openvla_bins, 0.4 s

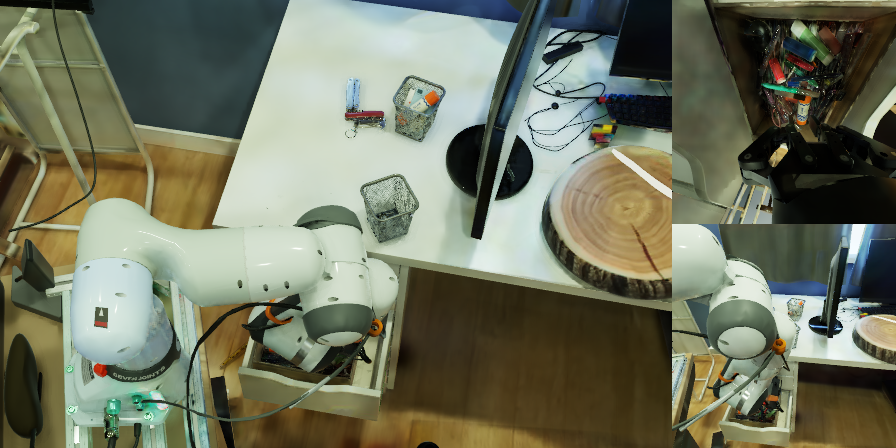R -88 257 1926, -28 32 90, -16 91 -38, 33. Camera 1476, 0 -56 -83

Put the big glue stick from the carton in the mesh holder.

127 130 133 128 127 129 97
